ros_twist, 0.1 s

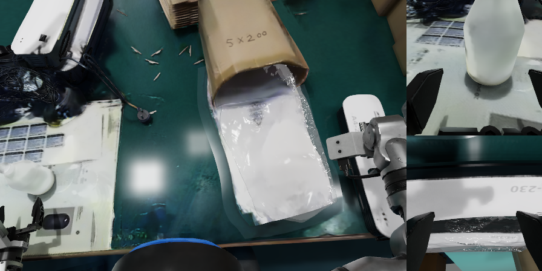R 265 -409 127, 2 -39 -92, 100 -4 4, 77. L 199 425 64, 95 18 -27, 19 -98 2, 81. Camera 107 -12 678, 38 -2 -92, -5 -100 0

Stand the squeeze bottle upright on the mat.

right_twist: {linear: {x: -0.004, y: 0.005, z: 0.027}, angular: {x: 0.00, y: 0.00, z: 0.00}}
right_gripper: {position: 0.077}
left_twist: {linear: {x: 0.000, y: 0.000, z: 0.000}, angular: {x: 0.00, y: 0.00, z: 0.00}}
left_gripper: {position: 0.082}
